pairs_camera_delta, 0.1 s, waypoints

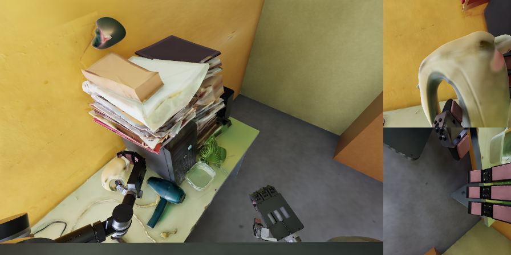R 291 378 804, -78 15 61, 44 -57 70, 48, tips -26 91 161, -30 138 166, -36 162 144, -32 181 117. L -375 241 949, -40 28 87, 23 95 -20, 66, tips -37 -89 165, 3 -178 184, -15 -194 155, -21 -209 125. Base. Camera 1000, 0 -67 -75

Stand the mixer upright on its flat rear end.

R: position x=+0 y=+1 z=+1 rotation rx=+0.1 ry=+0.3 rz=+0.4 grip=-1 thumb thumb_x=+0 thumb_y=+0 thumb_z=+0 index index_x=+0 index_y=+0 index_z=+0 middle middle_x=+0 middle_y=+0 middle_z=+0 ring ring_x=+0 ring_y=+1 ring_z=+0 | L: position x=-1 y=+2 z=+2 rotation rx=+1.5 ry=-3.1 rz=+2.0 grip=-2 thumb thumb_x=+0 thumb_y=+0 thumb_z=+0 index index_x=-1 index_y=+1 index_z=+0 middle middle_x=+0 middle_y=-1 middle_z=+1 ring ring_x=+2 ring_y=-1 ring_z=+0 | base forward=+0 left=+0 turn_left=+0.0
